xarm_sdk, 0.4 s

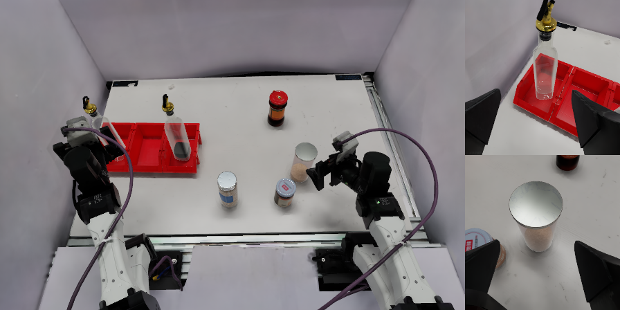R 250 -224 164, 79 50 -34, 54 -84 0, 86. L 272 426 275, 91 40 -13, 41 -91 0, 85. Camera -199 17 952, 53 3 -85, -1 -100 -4
right.set_servo_cartesian([250.3, -223.8, 163.7, 179.4, -70.1, 33.0])
right.set_gripper_position(846)
left.set_servo_cartesian([271.8, 425.8, 275.0, 179.6, -82.5, 24.4])
left.set_gripper_position(842)

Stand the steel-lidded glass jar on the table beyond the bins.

right.set_servo_cartesian([247.9, -221.2, 156.4, 180.4, -69.6, 33.3])
right.set_gripper_position(847)
left.set_servo_cartesian([269.8, 425.0, 260.3, 180.6, -79.5, 23.5])
left.set_gripper_position(848)
